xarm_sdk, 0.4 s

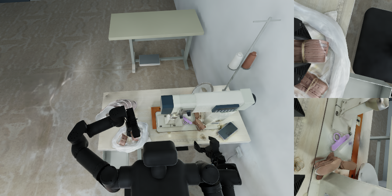R 270 -350 82, 80 19 -57, 24 -97 1, 108. L 333 144 91, -6 -1 -100, -23 97 1, 45. Camera -117 42 1262, 55 -1 -84, -6 -100 -3
right.set_servo_cartesian([269.8, -350.1, 81.5, 179.1, -55.1, 14.4])
right.set_gripper_position(850)
left.set_servo_cartesian([333.4, 144.0, 90.8, 179.7, -3.6, -166.9])
left.set_gripper_position(355)

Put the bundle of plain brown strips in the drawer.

left.set_servo_cartesian([267.0, 230.2, 90.5, 179.8, -3.8, -171.6])
left.set_gripper_position(0)
